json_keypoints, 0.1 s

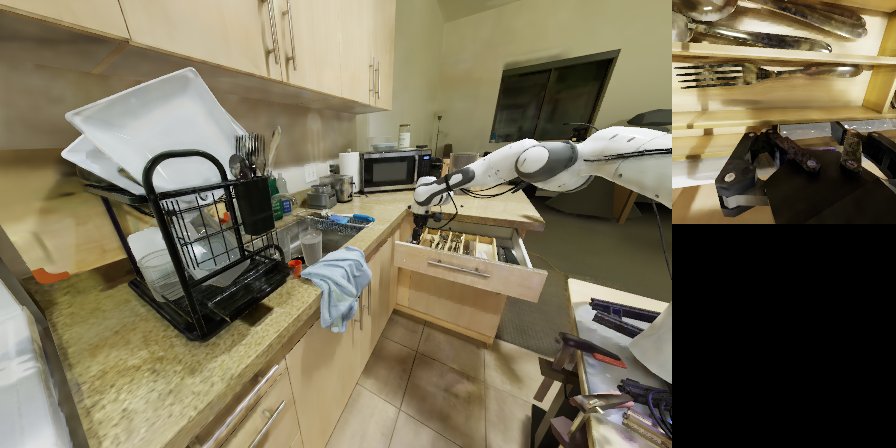R 681 -325 -139, 0 17 -99, -18 97 17, 75. Camera 327 672 382, 63 -69 -36, -75 -66 -5
{"arm": {"points": [680.5, -345.7, -20.7, 689.5, -371.2, -146.9, 672.6, -278.8, -130.9]}}

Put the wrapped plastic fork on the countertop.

{"arm": {"points": [676.6, -327.6, -19.8, 680.5, -352.6, -146.4, 665.9, -260.0, -129.4]}}
